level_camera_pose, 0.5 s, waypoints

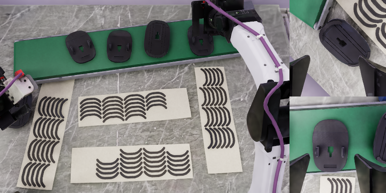R 218 755 562, -6 74 67, 99 -1 10, 79. L -372 765 312, 19 79 58, 57 39 -72, 85. Camera 863, 2 92 39, 100 -2 0
R555689391494574567599499510079 L407691328519579558557539428085

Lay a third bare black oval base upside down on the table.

L406693320516560578596510473086
